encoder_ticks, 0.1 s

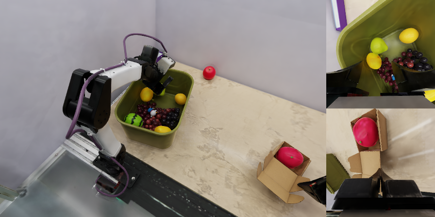R joints -21 70 42 -33 -23 17, 264 -325 101, 55 21 -81, -39 -80 -46, 1. L joints 7 87 63 -25 2 23, 388 357 143, 65 4 -76, -22 -95 -23, 85. Camera -133 13 741, 55 31 -78, 50 -87 1
1808,2843,2523,1671,1785,2239,1,2123,3037,2764,1767,2070,2313,85

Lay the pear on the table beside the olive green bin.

1809,2839,2520,1666,1772,2242,0,2127,3080,2752,1815,2085,2325,86
